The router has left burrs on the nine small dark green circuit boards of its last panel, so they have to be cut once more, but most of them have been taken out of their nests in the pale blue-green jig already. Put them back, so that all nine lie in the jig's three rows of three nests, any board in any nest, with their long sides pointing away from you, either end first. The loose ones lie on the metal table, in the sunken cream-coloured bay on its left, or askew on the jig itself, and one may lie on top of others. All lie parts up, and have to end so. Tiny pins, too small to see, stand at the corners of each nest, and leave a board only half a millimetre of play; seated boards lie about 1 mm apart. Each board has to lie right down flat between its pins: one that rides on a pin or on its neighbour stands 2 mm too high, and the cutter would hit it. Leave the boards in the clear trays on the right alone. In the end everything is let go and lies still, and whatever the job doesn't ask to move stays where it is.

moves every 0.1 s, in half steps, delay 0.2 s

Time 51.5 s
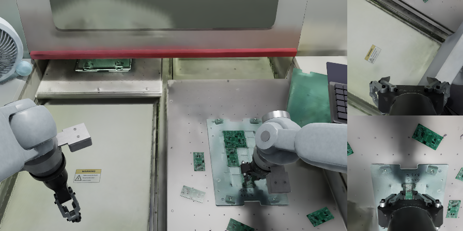C550 R557700356500597524400500501017e602569287 L440674324501600501551501414100e433541255

R495502531
R496508513
R496512501
R496510501e487496504
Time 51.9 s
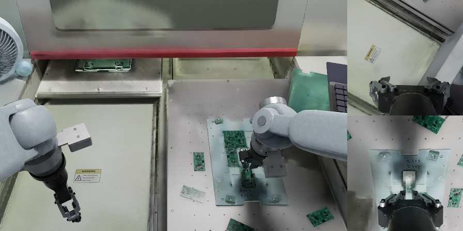C550 R556699364500597524400500501017e599570290 L440674324501600501551501414100e433541255

R496506501e488494502
R498506498
R498504498
R500504498
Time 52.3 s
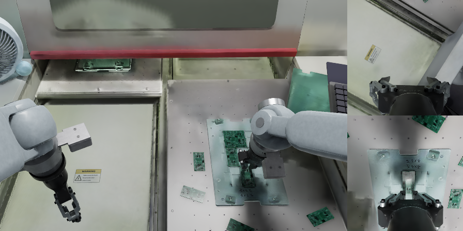C550 R556700365500597524400500501017e598570290 L440674324501600501551501414100e433541255

R500506498
R498506498
R498504498
R500504498
R498492500500496500500
R498480502500492500500
R496466523500472500529
R492460540502452502529
R491466554502444502522
